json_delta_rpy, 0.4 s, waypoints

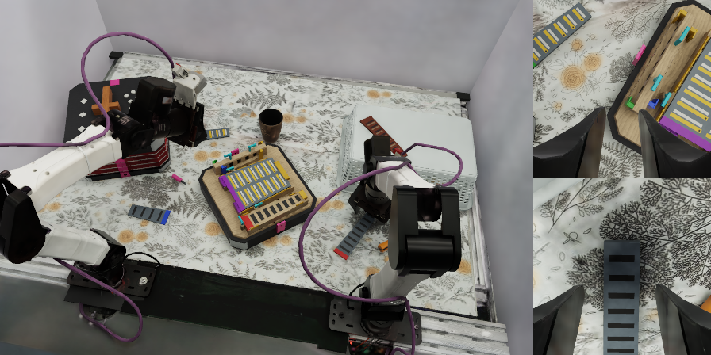R 264 -282 31, 30 -17 -94, -49 -87 0, 52. L 314 154 201, 74 -36 -57, -37 -92 10, 24. Camera -328 -114 988, 56 9 -82, 17 -98 1

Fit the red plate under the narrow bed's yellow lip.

{"right": {"position": {"x": -1.6, "y": 0.0, "z": -13.4}, "rotation": {"roll": 0.0, "pitch": 0.1, "yaw": 0.1}, "grip": 0.58}, "left": {"position": {"x": 0.0, "y": 0.0, "z": 0.1}}}
